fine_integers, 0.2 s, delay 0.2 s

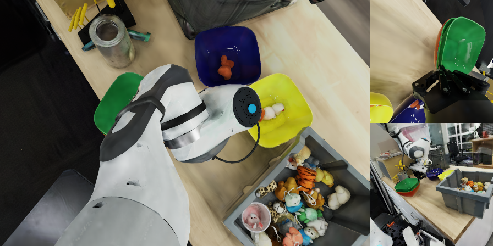R 519 96 112, -10 43 -90, -20 87 44, 3. Camera 394 -31 863, 15 11 -98, 58 -82 0
51891,9567,11154,3445,-29940,-6962,268

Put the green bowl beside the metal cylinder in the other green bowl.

51330,9603,10847,3609,-30041,-6570,0
